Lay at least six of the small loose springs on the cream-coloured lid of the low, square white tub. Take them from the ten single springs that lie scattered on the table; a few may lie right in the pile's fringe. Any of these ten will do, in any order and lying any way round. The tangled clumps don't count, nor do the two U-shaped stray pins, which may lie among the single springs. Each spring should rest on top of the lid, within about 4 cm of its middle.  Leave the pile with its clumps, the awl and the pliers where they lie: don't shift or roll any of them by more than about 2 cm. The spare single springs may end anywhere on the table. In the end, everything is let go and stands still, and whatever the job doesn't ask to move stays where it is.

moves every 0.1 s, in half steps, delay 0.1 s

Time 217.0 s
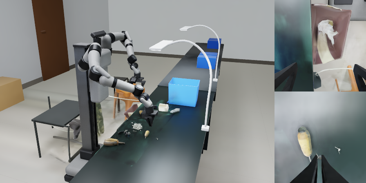C520 R524692610511599494593487466006e437604618 L500675743499600500406499534089e470571803

R524494566498488501495
R525494568500488500495
R523492570500486500495
R523492568500488500495
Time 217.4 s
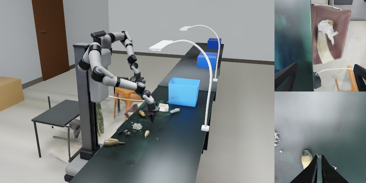C520 R528692624512599495596487474006e440606620 L500675743499600500406499534089e470571803

R523494568500488500496
R523494568498488501496
R523494570498488501496
R524492572500486500496
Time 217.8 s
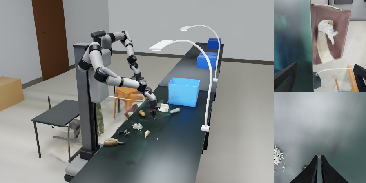C520 R531692638512599496598487482006e445607623 L500675743499600500406499534089e470571803

R523492570500486500496
R523494568498488501496
R523494568498488501496
R525494570500488500496
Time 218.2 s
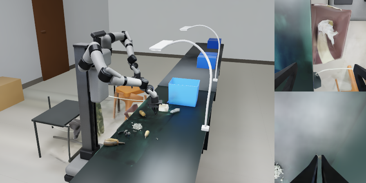C520 R536691653513599498599487492006e451609627 L500675743499600500406499534089e470571803

R523496564500490500496
R521496563498490501496
R521496565498488501496
R524494566498488501496
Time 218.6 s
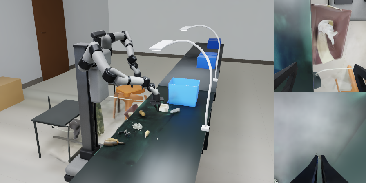C520 R540691667513599499599487500006e457611633 L500675743499600500406499534089e470571803

R523494568498488501496
R521496569498488501496
R523496568500488500496
R522496566500488500496
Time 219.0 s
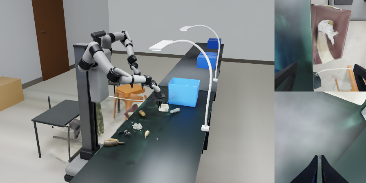C520 R544691681514599500599486507006e463613640 L500675743499600500406499534089e470571803

R521498569499486503496
R520498572499486503496
R520496574500486500496
R518500568500486500496
